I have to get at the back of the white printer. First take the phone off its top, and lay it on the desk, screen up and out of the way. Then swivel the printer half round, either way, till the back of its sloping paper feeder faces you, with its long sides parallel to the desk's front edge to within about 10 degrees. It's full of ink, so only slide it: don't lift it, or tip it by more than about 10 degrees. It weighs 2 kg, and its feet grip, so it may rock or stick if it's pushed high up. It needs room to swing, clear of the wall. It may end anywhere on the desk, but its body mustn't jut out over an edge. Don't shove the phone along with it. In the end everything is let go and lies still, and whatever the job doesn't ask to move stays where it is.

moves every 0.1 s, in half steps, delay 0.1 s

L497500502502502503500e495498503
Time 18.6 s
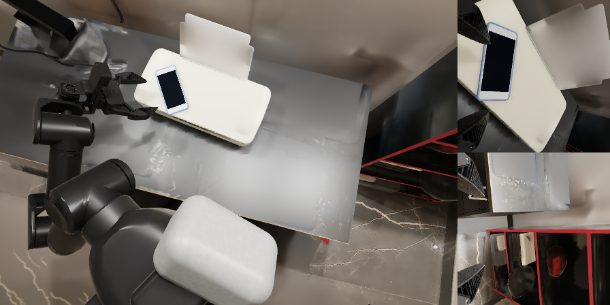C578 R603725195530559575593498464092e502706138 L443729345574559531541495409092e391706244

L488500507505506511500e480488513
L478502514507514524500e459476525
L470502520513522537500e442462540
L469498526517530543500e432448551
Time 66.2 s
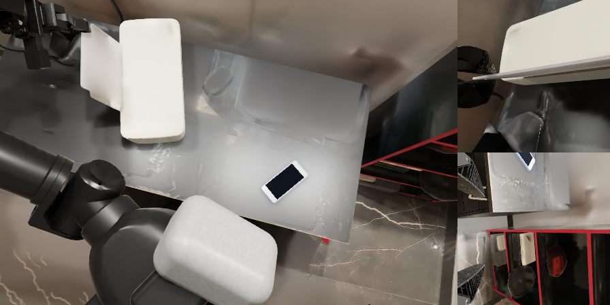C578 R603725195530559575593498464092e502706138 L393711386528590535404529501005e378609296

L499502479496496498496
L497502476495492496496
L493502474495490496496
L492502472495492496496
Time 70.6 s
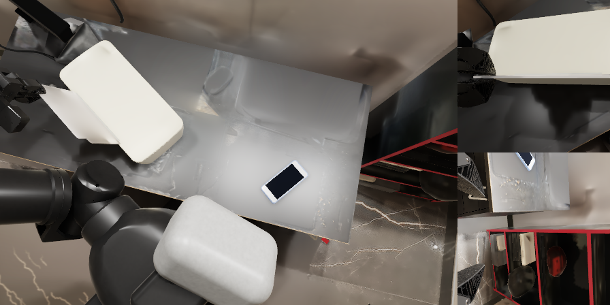C578 R603725195530559575593498464092e502706138 L368709336513595530431530434003e382591263

L508508460494492494497
L510508459494492494497
L512508458494492494497
L512508462494492494497
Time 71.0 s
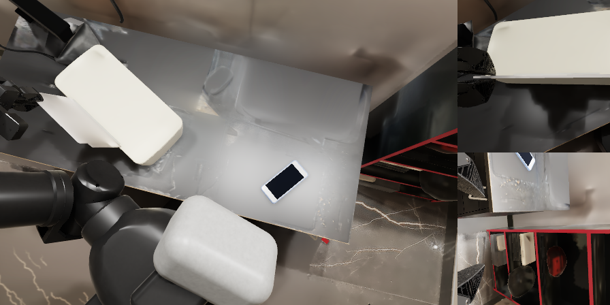C578 R603725195530559575593498464092e502706138 L367709330513595529436530430003e384589259

L514508461494492494497
L517508459494492494497
L518508456494492494497
L519508458493492493497e517486501
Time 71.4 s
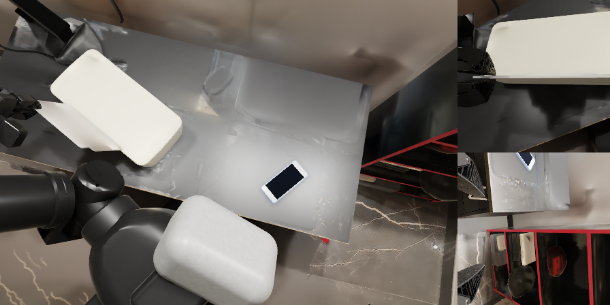C578 R603725195530559575593498464092e502706138 L366709324512595529441531425003e386588256

L519508458493492493497e518486506
L519508458493494493497
L519508458493492493497
L520508460493492493497
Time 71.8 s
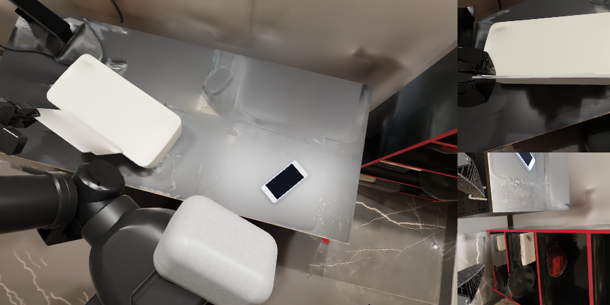C578 R603725195530559575593498464092e502706138 L366709319512595529446531421003e389585255

L524508459493494493497
L527508460495494491497e519486507
L529508459495492491497e520484514
L529510459493492493497
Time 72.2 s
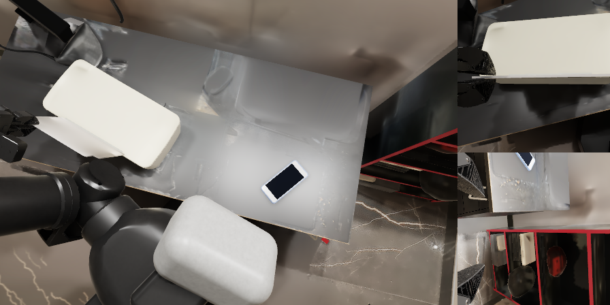C578 R603725195530559575593498464092e502706138 L367708313512595528452530418003e391584253

L529510459494492490497
L531508458494492490497
L532508457494494490497e519486519
L533510461494494490497e520484530
